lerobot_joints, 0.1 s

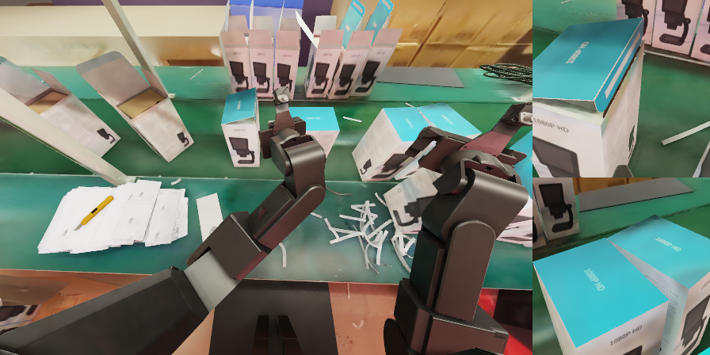R joints 4 9 -11 -132 5 -19 57, 472 -361 327, 85 -45 -26, -47 -88 1, 99. L joints 17 11 -46 98 -46 57 -76, 547 22 298, 89 32 -33, 34 -94 0, 0. Torso joints 40. Base. Camera 218 25 600, 50 2 -86, 1 -100 -1
{"right_j1.pos": 3.7, "right_j2.pos": 8.8, "right_j3.pos": -10.7, "right_j4.pos": -132.0, "right_j5.pos": 5.1, "right_j6.pos": -19.1, "right_j7.pos": 57.3, "right_grip.pos": 99, "left_j1.pos": 17.4, "left_j2.pos": 10.7, "left_j3.pos": -46.4, "left_j4.pos": 98.1, "left_j5.pos": -45.7, "left_j6.pos": 56.6, "left_j7.pos": -76.1, "left_grip.pos": 0, "t1.pos": 40.0, "forward.pos": 0.0, "left.pos": 0.0, "turn_left.pos": 0.0}

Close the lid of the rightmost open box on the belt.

{"right_j1.pos": 3.7, "right_j2.pos": 8.8, "right_j3.pos": -10.7, "right_j4.pos": -132.0, "right_j5.pos": 5.1, "right_j6.pos": -19.1, "right_j7.pos": 57.3, "right_grip.pos": 100, "left_j1.pos": 17.7, "left_j2.pos": 10.7, "left_j3.pos": -46.4, "left_j4.pos": 98.0, "left_j5.pos": -43.6, "left_j6.pos": 55.4, "left_j7.pos": -77.2, "left_grip.pos": 0, "t1.pos": 40.0, "forward.pos": 0.0, "left.pos": 0.0, "turn_left.pos": 0.0}
